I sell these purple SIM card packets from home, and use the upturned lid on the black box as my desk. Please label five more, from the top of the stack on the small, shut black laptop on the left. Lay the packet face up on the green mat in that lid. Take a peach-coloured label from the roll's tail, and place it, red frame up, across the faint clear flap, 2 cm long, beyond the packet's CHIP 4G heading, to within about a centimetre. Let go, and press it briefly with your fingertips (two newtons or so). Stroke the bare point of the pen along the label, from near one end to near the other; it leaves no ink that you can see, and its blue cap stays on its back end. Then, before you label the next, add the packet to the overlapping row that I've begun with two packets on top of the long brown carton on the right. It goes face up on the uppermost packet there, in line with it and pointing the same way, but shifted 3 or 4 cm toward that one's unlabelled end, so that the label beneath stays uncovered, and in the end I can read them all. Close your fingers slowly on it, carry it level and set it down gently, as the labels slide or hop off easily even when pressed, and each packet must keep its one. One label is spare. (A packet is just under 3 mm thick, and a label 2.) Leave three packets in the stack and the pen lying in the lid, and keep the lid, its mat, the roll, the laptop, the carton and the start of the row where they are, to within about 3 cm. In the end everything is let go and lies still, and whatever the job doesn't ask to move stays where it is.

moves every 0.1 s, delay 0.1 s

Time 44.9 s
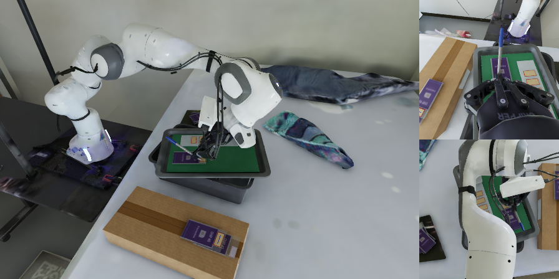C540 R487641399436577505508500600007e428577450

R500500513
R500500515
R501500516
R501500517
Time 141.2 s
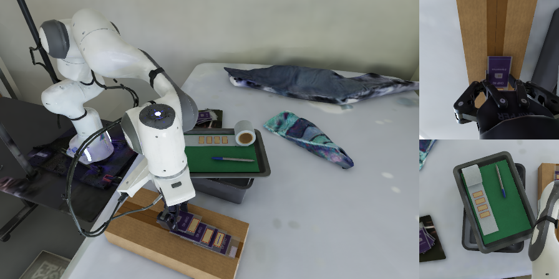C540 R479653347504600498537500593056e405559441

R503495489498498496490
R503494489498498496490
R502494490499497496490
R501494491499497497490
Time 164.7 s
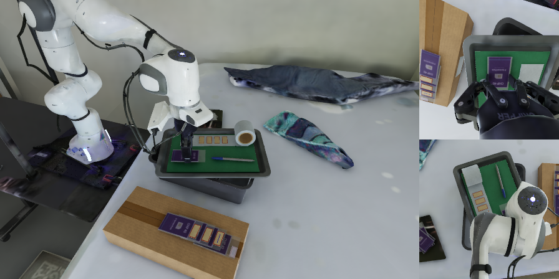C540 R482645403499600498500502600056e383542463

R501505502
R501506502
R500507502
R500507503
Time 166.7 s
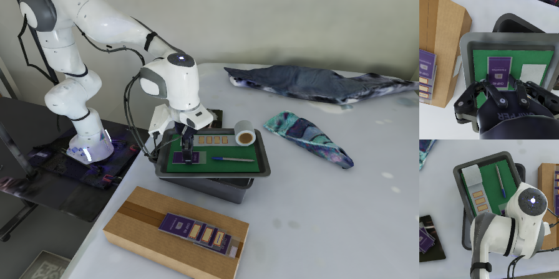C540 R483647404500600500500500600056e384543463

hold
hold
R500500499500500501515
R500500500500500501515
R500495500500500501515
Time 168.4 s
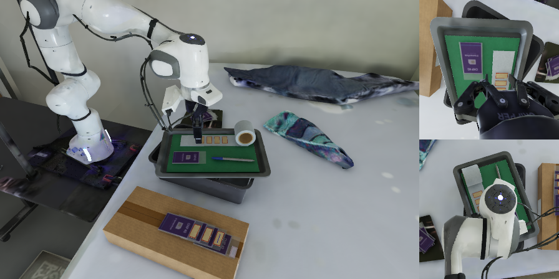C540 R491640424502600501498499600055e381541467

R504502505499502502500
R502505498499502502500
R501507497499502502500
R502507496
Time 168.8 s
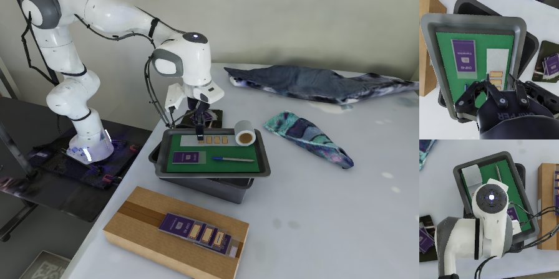C540 R492641428501600501498499600052e382542467

R504506496
R505504495
R506503495
R506502495
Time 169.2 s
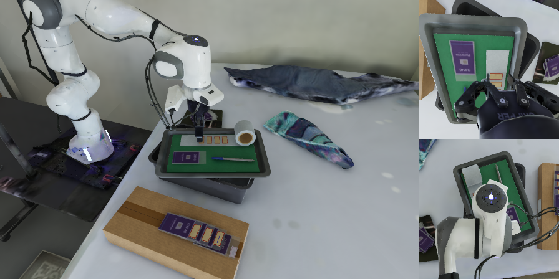C540 R491643428500600501498499600052e382542467

R506502495
R506502495
R506501495
R506501495
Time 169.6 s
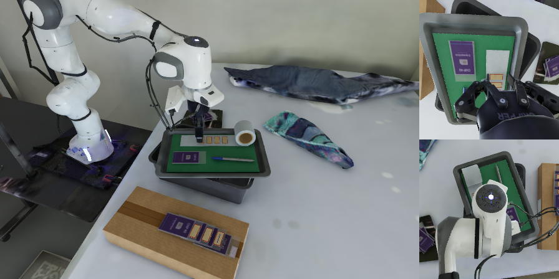C540 R491644428500600501498499600052e383542467

R506501495
R506501495
R505502496
R504503496
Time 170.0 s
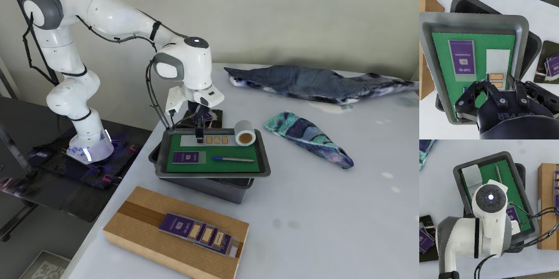C540 R492644428500600501499499600052e383542467

R503503496
R502504497
R502504497
R501504497
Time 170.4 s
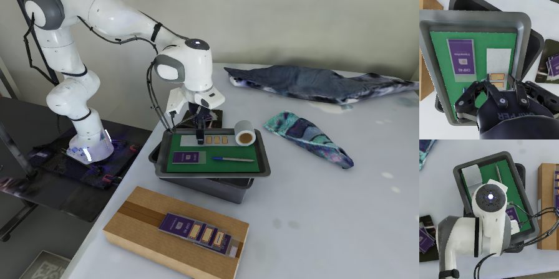C540 R492645428500600501500499600052e384542467

R501504497
R500503498
R500502498
hold
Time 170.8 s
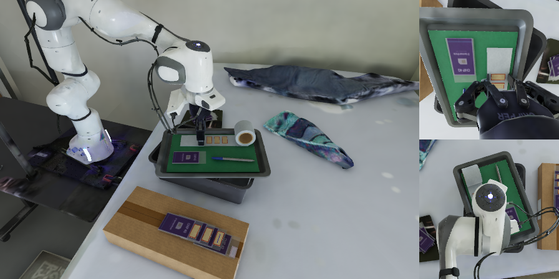C540 R492647427500600501500499600052e385542467

hold
hold
hold
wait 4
R499500499499500500468
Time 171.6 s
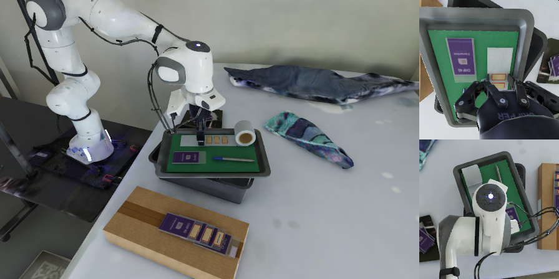C540 R493647427500600501500499600052e385542467

R499499499499500500468
R499500500500500500470
R499501503500500501480
R499501503500500501482
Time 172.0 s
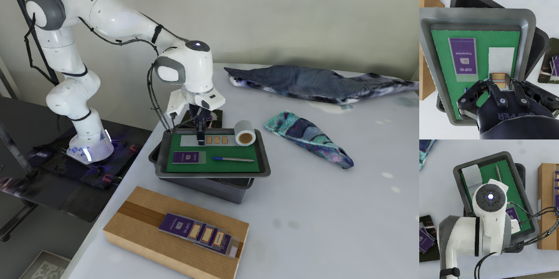C540 R493646426501600499500501600039e385542467

R499501503501500501482
R498496502501500501482
R498491502
R498484502
R498476502
R499472489
R499471477
R500476462
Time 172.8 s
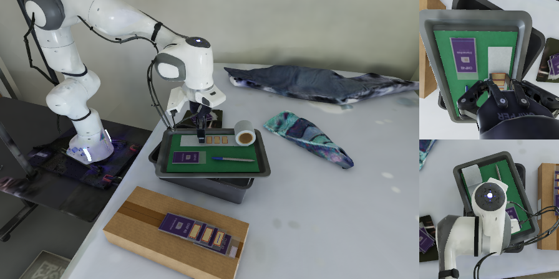C540 R493643426501600499500501600039e384542466

R500482453
R501488452
R503493454501498502490
R506495459501497502490
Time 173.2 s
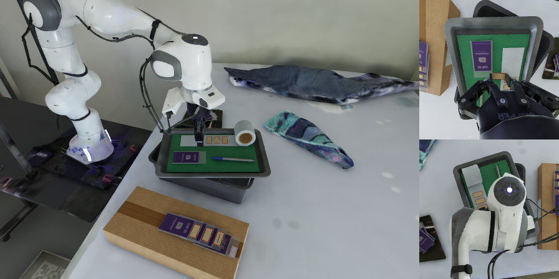C540 R492639415502600499502501600039e385542465

R506496469502497502490
R506500480502497502490
R505504490503497501490
R504505496503497501490
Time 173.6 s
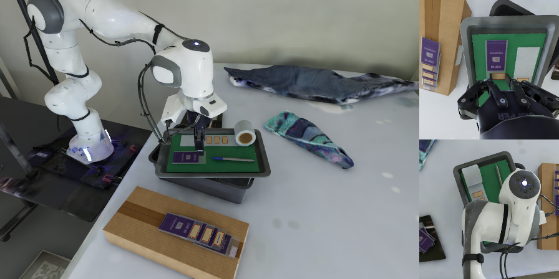C540 R493640405500600497502503600039e389544462

R504505498503498500490
R505502498503498500490
R505501498502498499490
R505499498502498499490
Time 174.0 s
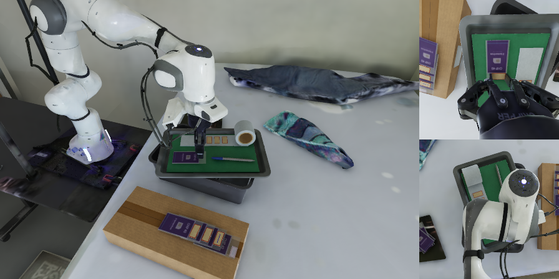C540 R492643405498600498502502600039e391545462

R506499498502498498490
R506498498502498498490
R506498498502498498490
R506498498502498498490
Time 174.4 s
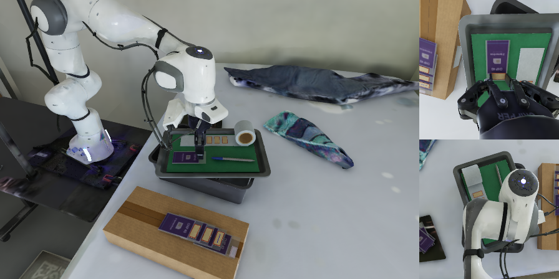C540 R492644405498600498502502600039e391545462

R506497498502498498490
R506497498502498498490
R505498497502498498490
R504498497
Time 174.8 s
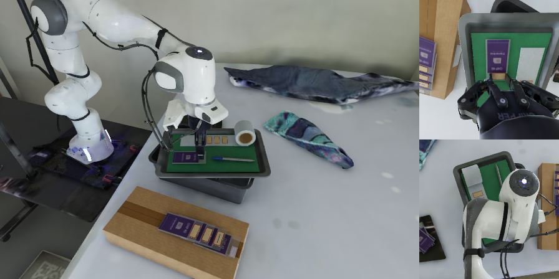C540 R493644405499600499501501600039e391545461

R504500498
R503502500
R503504501
R503505501
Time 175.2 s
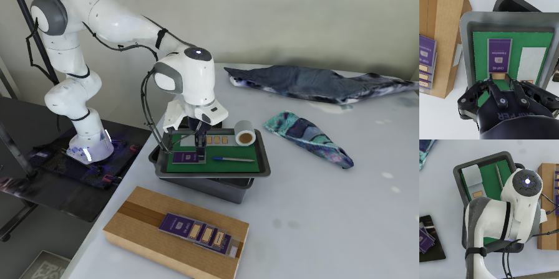C540 R493644404500600500500500600039e391545461

R503506501
R502506501
R501506501
R501504502
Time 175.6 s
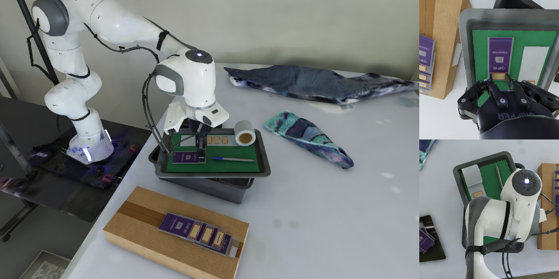C540 R494645404499600500500500600039e392546461

R500502502
R500501502
R500501502
R500501502
R500501502
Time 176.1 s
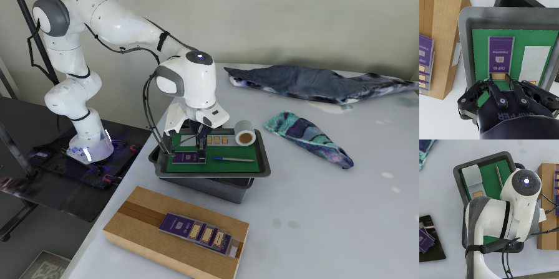C540 R494646404499600500500500600039e393546461

R500501502
R499501502
hold
hold
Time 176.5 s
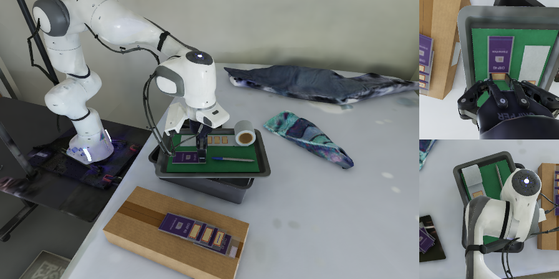C540 R494646404500600500500500600039e393546461

hold
hold
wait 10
R499500501500500500514
R500500500500500500514
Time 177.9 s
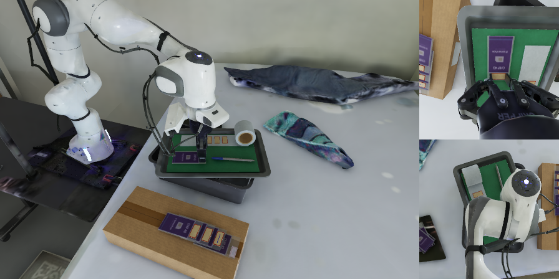C540 R494646404500600500500500600039e393546461

R499495500500500500514
R499489498500500500506
R499486495
R499483496
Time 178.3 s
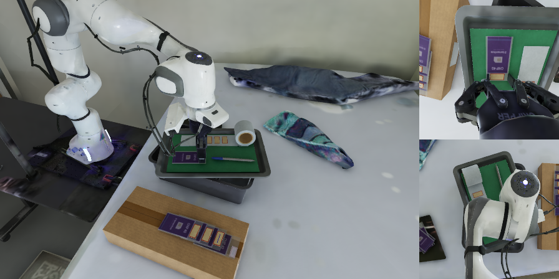C540 R494646405500600500500500600052e392546461

R499484496
R499485497
R499487497500500501464
R499489497500500501464
